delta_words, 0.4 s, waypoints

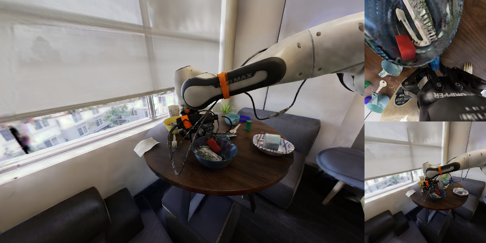R 43 331 515, 12 99 5, -99 12 0, 31. Camera 348, -3 38 92, 100 7 0

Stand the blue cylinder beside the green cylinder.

R left 10 up 2 away 6 cw 3 tipleft 2 close 31
